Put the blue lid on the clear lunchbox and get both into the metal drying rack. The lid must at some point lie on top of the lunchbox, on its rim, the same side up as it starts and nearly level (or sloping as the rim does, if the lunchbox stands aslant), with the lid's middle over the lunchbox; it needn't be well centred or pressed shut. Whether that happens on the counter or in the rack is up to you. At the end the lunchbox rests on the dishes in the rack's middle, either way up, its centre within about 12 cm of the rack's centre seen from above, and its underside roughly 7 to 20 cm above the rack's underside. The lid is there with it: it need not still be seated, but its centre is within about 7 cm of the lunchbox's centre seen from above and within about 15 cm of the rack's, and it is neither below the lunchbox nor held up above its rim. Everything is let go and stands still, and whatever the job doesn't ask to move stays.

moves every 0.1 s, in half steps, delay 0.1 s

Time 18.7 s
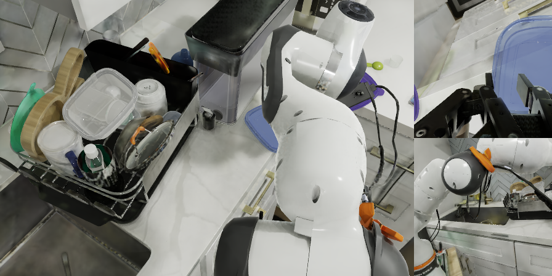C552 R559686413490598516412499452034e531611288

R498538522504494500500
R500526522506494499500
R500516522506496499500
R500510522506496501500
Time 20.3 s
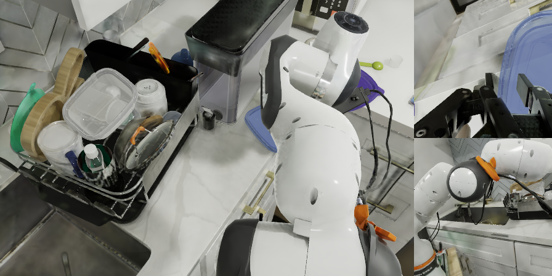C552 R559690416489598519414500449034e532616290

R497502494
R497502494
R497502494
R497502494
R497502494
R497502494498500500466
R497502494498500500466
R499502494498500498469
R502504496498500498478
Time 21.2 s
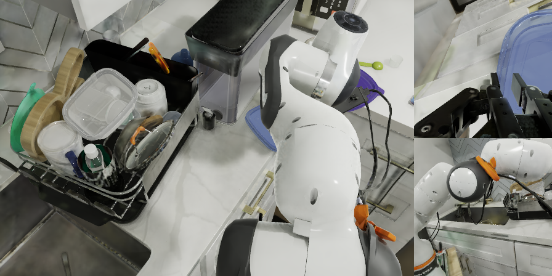C552 R559690416489598519414500449013e531615290

R501504494498500498487
R501504494498500498487
R501504494498500498487
R501504494
R501504494
R501504494
R501504494
R511486485498506500490
R520468476500510500490
R530432455502522502490
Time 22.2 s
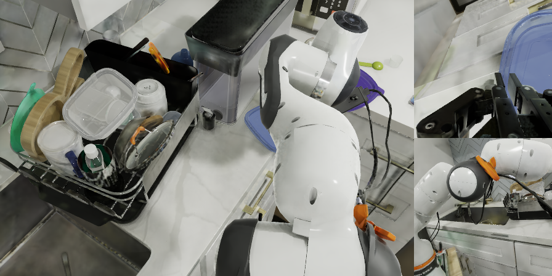C552 R559690416489598518414500449012e531614289

R534398438505534506490
R512360416511542507490
R482334397513548509490
R444332377515548511490
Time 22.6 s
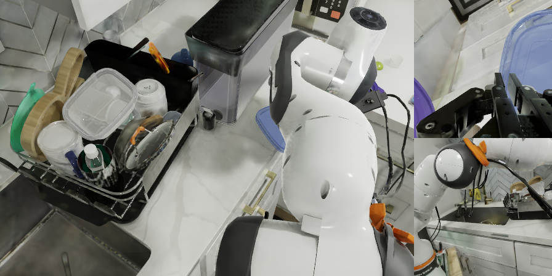C552 R566681408492598519408500461012e530602283

R416346360513548513490
R400374343511548513490
R397402331507548513490
R403416329507548511490
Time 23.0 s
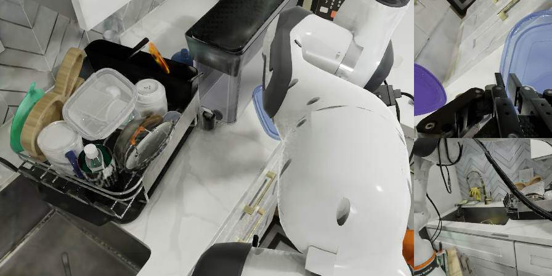C552 R555654391493596528401497485012e522577261

R408404340511548507490
R404384359515548507490
R397368372519550506490
R372380408521552506490
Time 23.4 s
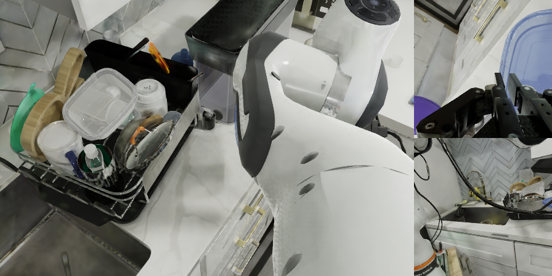C552 R544646372496596528400494505012e518565240

R350394443522554504490
R332426493520552504490
R328450529520550504490
R331466559520550504490
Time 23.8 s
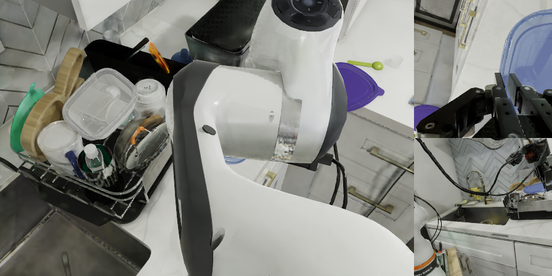C552 R518634362502594534405490531012e515561222

R337472575519548504490
R336474585519548506490
R333470595519546506490
R329474599521544506490
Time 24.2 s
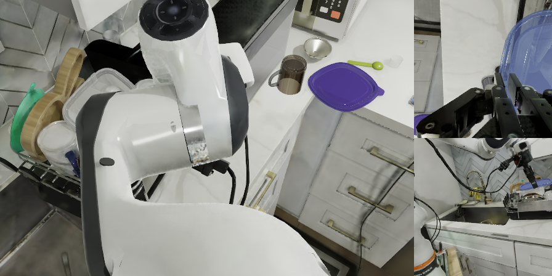C552 R493635366509593537415488551012e511562226

R325480600521542506490
R338492589520530504490
R351500579522520500490
R386498566520512498490
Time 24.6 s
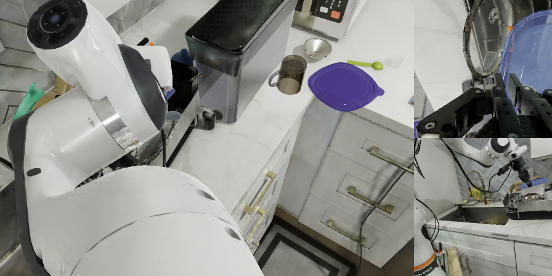C552 R472638373515590541422485561012e507564235

R411492557518508498490
R442476548514506501490
R464464544512506503490
R478458538511506505490
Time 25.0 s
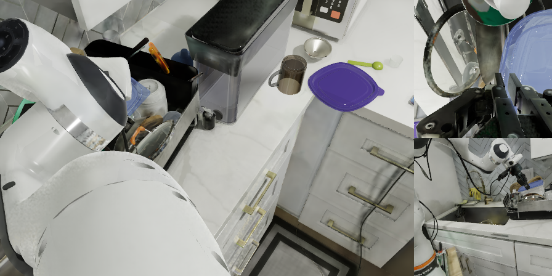C552 R461643377519588545423485562012e503567242

R481456534511506505490
R483458530509504505490
R483460528509504505490
R484466524508504503490
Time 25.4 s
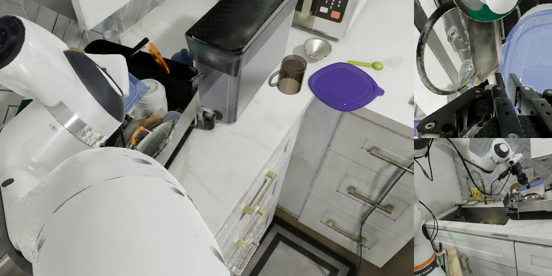C552 R460642378518587546423483562012e503567243

R488476519506504503490
R495488511
R501496506
hold
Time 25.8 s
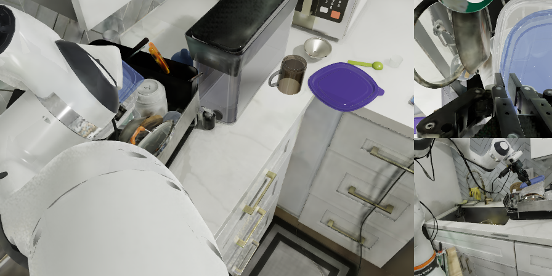C552 R458638381518586549425480563012e503567244

hold
hold
R500500496
R500500496
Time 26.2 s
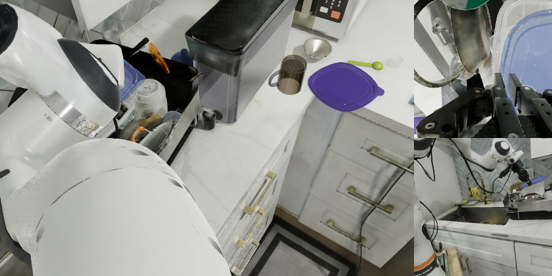C552 R458638382518586548425480563012e503568245

R500500496
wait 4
R497516492498500502490
R491534487498500504490
R489544489499500506490
R487548491499500506490
R488542501501498508490
R491536507503498506490
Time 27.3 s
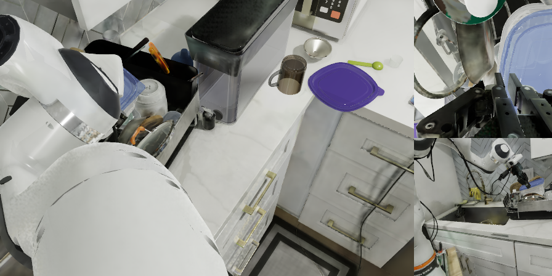C552 R457643380518587546426481564012e502568245

R493524509503498506490
R495516509503498506490
R497508508504498504490
R497504506504498504490
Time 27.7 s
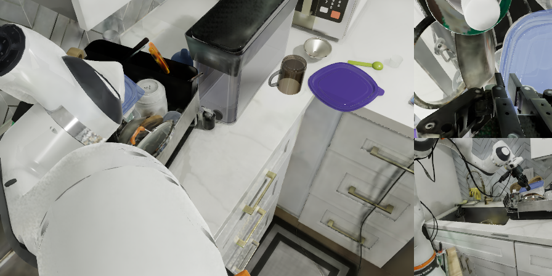C552 R457646380517587546426481564012e502568246

R497504506
R497504506
R498506504
R500504502
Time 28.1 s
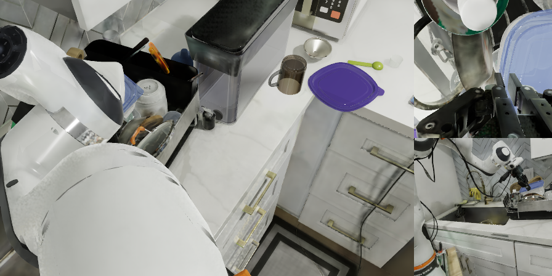C552 R456646381516587547425479563012e502568246

hold
hold
R500500498500500500517
R500500498500500500517
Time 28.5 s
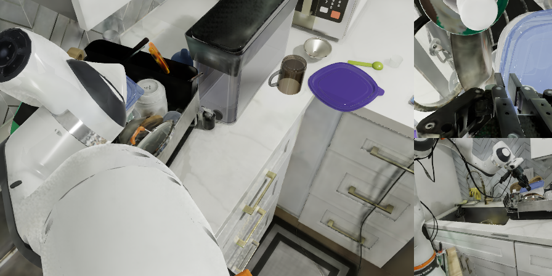C552 R456647381515587548425478563012e502568246

R500500498500500500517
R500500498500500500509
hold
hold
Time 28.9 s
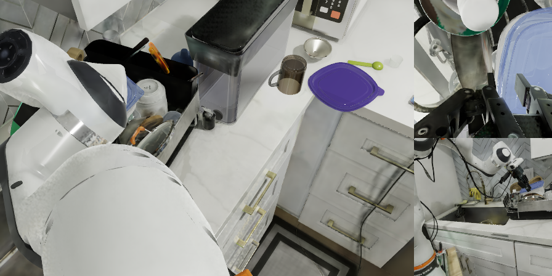C552 R456647381515587548425478563029e502568246

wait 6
R499480492
R499460486
R513432469
R527412451
R558412434
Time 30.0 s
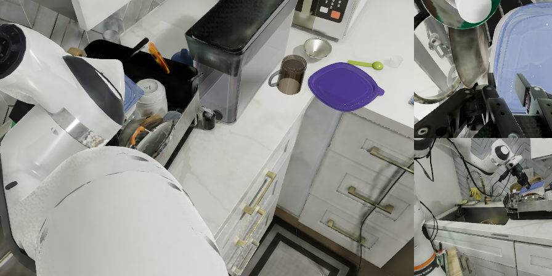C552 R456642380515585550426476562029e503567243

R578418420492500499500
R581442424492498499500
R572464433492496499500
R545486451492496499500
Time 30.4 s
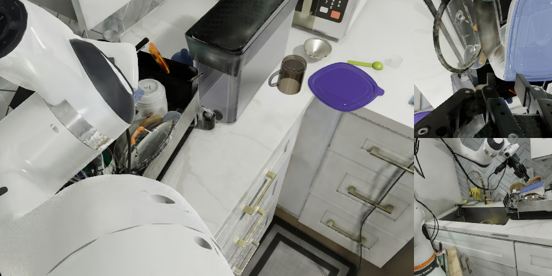C552 R467627372516585551427476564029e506563232

R523502466492496499500
R508510479492496501500
R501510486492494501500
R499508490492494501500
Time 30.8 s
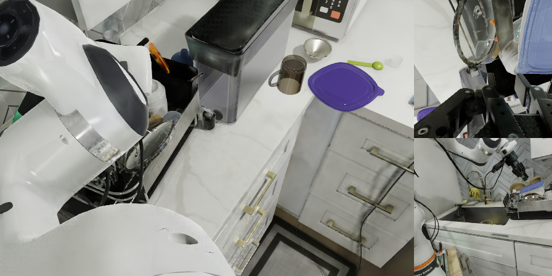C552 R470627369516585550427476564029e508562227

R499504492492494501500
R501502494494496501500
R502500496
R500498496
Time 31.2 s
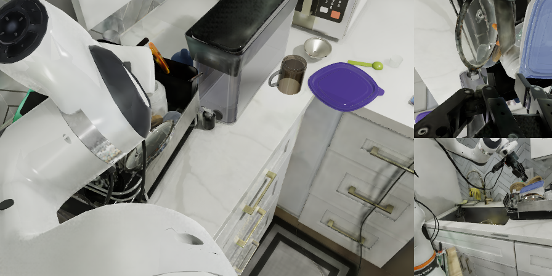C552 R470628368515586548426477563029e508562227

R498498496
hold
hold
hold
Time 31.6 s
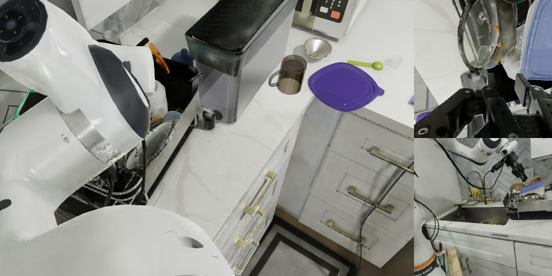C552 R470628367515587548425478563029e508562226

R500498504
R500498504
R500498504
R498498504
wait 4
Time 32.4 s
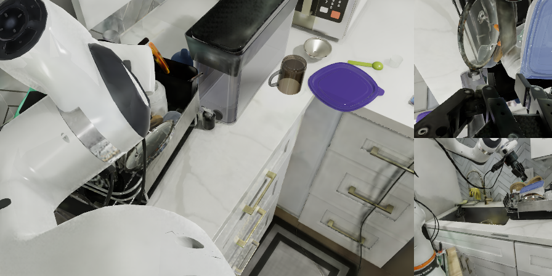C552 R470628368515587548425478563029e508562226

R498502502
R498504502
R498504502
R498504502
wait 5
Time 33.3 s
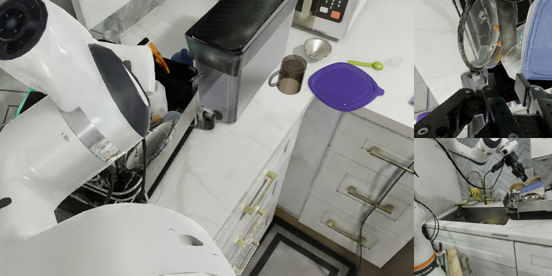C552 R470628368515587547425478563029e508562227

hold
hold
hold
hold
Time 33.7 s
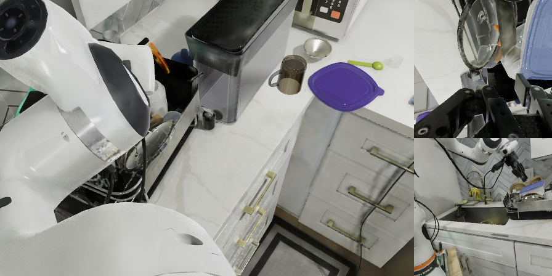C552 R470628368515587548425478563029e508562227

done
